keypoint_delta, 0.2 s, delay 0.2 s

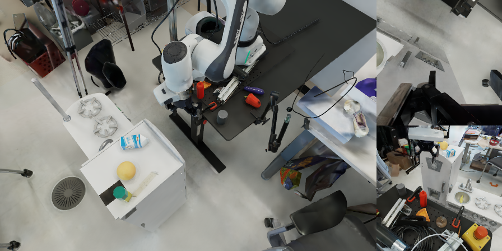R -17 832 465, 6 100 0, 95 -6 -30, 71. Camera 1535, 0 89 45, 100 0 0

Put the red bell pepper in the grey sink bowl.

R592514578544510455553472543
